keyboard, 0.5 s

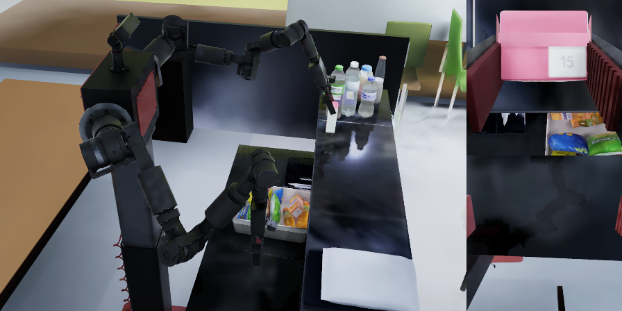R 76 1133 1120, 1 100 1, -14 1 -99, 86. L 402 997 1800, 41 91 -8, -18 0 -98, 44. Camera 1513, 0 56 83, 100 0 0

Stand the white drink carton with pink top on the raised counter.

L> f3 z22
